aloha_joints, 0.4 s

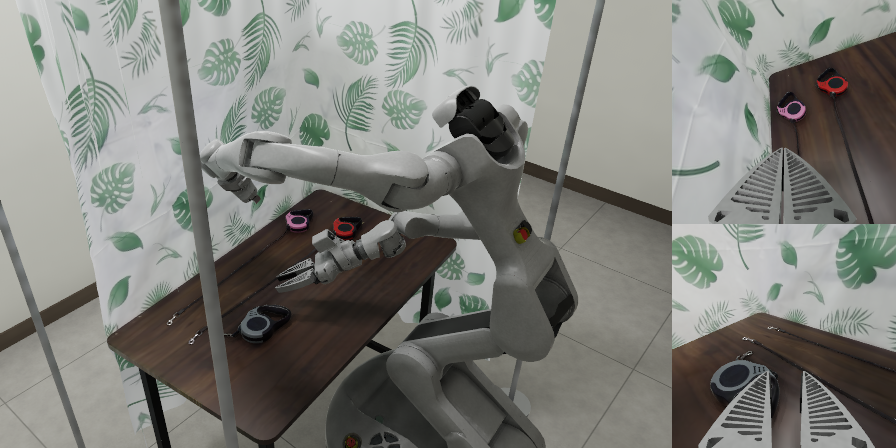R joints -54 -15 -56 -123 19 -42 -29, 413 210 98, 71 54 -46, 60 -80 -2, 40. L joints -62 40 139 -79 -59 -10 -39, 629 67 225, 21 -61 -77, -95 8 -32, 0. Camera -562 1275 1283, 49 -66 -56, -81 -59 0
[-1.086, 0.693, 2.421, -1.387, -1.034, -0.167, -0.689, 0.00, -0.946, -0.263, -0.976, -2.142, 0.339, -0.739, -0.511, 0.33]

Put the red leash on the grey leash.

[-1.086, 0.693, 2.421, -1.387, -1.034, -0.167, -0.689, 0.00, -1.023, -0.206, -0.665, -2.223, 0.194, -0.849, -0.243, 0.34]
